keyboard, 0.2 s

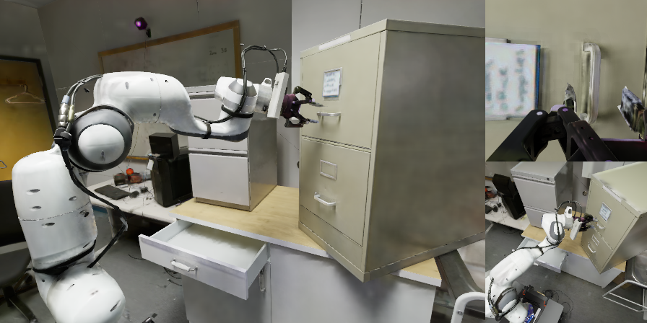R 265 48 820, 96 28 8, -27 96 -11, 53. Camera 586, -1 24 97, 100 5 0

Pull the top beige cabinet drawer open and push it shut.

> d2 s1 x1
